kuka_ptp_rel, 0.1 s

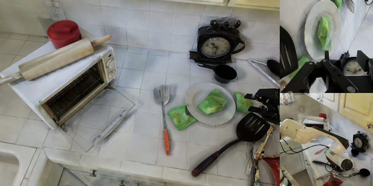R joints -15 14 -43 -109 66 103 -29, 510 -370 146, 65 45 -60, 48 37 80, 56. Camera 212 84 786, 54 -10 -84, -19 -98 -1

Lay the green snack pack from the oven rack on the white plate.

PTP_REL {A1 -0.01, A2 0.01, A3 0.01, A4 -0.02, A5 0.15, A6 0.04, A7 -0.12}
GRIP(56.3)
